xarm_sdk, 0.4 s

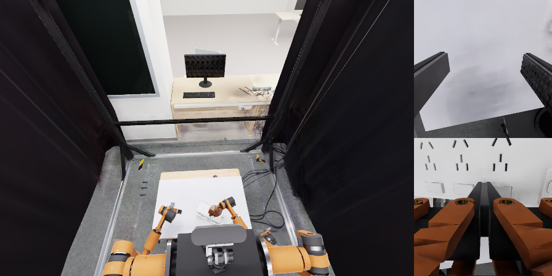R 371 -7 47, 12 23 -97, -48 -84 -25, 0. L 389 270 144, 28 -9 -96, -24 -97 2, 73. Camera -52 39 1511, 65 -3 -76, -5 -100 0
right.set_servo_cartesian([371.3, -7.0, 47.0, -165.3, 0.5, -29.4])
right.set_gripper_position(0)
left.set_servo_cartesian([388.9, 269.7, 144.4, 179.0, -17.0, -13.7])
left.set_gripper_position(849)

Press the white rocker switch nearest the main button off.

right.set_servo_cartesian([373.0, -6.8, 42.1, -165.3, 0.4, -29.6])
left.set_servo_cartesian([390.3, 269.4, 146.0, 178.9, -17.4, -13.6])
left.set_gripper_position(842)
